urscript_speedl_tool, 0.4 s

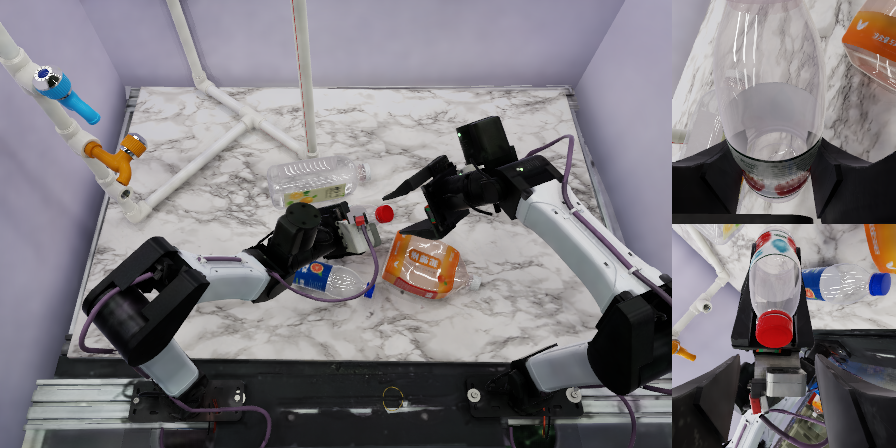R 112 744 444, -60 75 27, 44 60 -67, 62. L 25 855 489, 71 35 62, 36 57 -74, 49. Camera 957, 0 87 49, 100 0 0

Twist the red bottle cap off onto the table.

speedl(in_tool([0.004, -0.015, 0.026, 0.08, 0.01, 0.00]), a=5) # right
rq_move(77) # right
speedl(in_tool([-0.001, 0.000, 0.000, 0.00, 0.00, -0.01]), a=5) # left
rq_move(234) # left
